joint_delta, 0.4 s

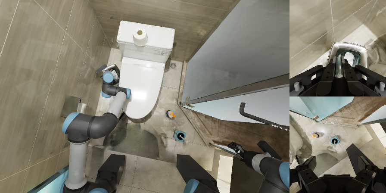R joints -205 -116 116 -90 -90 19, 335 -361 900, 0 0 -100, -69 -72 0, 85. L joints -185 -19 71 -163 -68 -45, 834 500 416, 36 34 -87, 70 -72 0, 9. Camera 496 121 1642, 12 1 -99, 8 -100 0

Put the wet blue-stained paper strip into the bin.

L502531486485499502491
